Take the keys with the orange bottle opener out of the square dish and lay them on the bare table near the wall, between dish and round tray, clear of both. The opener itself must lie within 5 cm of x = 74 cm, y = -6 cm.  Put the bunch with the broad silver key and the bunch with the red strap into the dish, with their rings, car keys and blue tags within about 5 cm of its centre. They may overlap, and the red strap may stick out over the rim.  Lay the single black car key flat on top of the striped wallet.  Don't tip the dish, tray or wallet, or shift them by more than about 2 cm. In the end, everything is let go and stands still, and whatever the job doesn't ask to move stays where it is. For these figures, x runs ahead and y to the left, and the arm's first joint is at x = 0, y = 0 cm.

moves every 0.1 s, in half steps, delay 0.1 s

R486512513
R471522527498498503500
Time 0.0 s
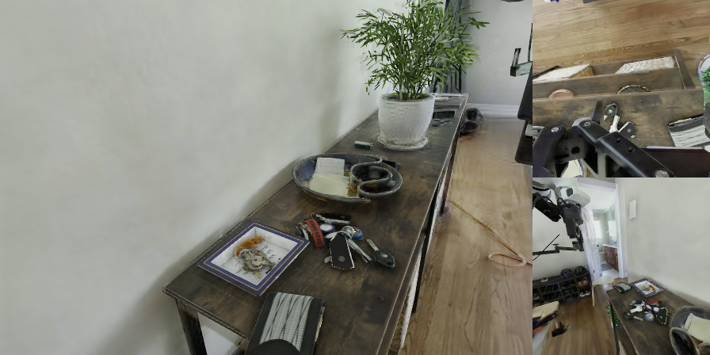C526 R555529309513598516431521430089e660438268

R440546553499496506500
R415564580498494508500
R399580601496494507494
R389588609494492506494
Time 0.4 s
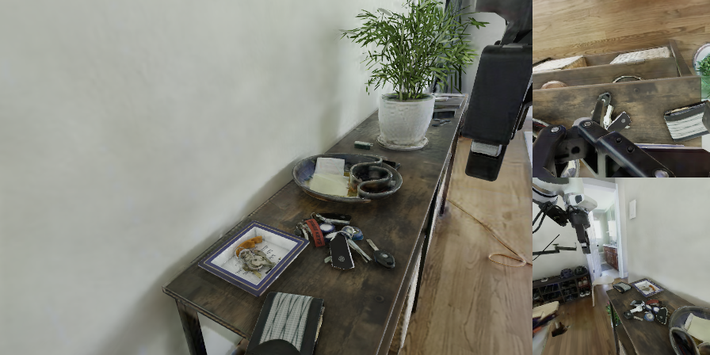C526 R547535314509598516431518430088e653436272

R378588612493490508493
R372588611493490508500
R370588610493490508500
R370588610493490508500
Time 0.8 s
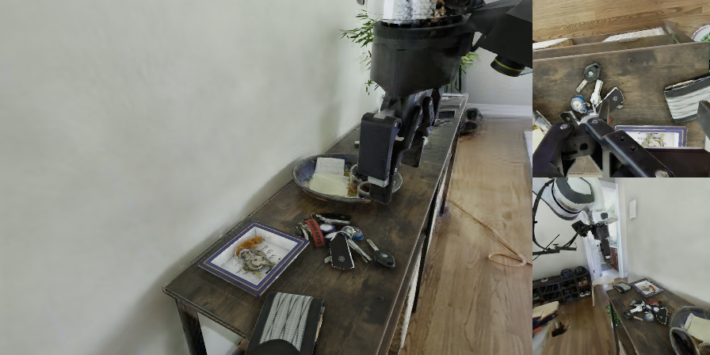C526 R532548330503599514432513427080e634434285

R370588610492490509495
R369588612494488510495
R368588614494488510494
R368588614497488510500
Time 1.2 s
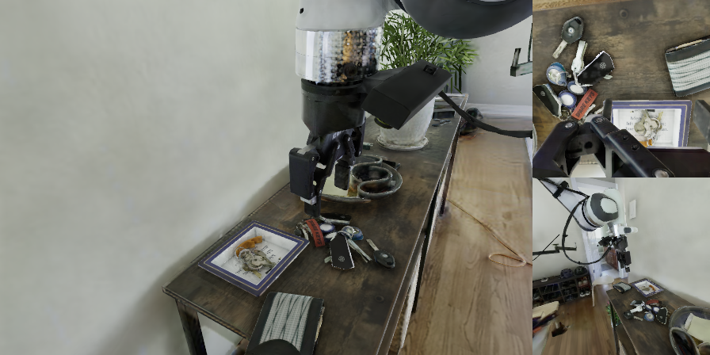C526 R515561344497599511435507425075e616439302

R370586610497490510500
R374584608497490510500
R394568589497490510500
R414552573498492508500
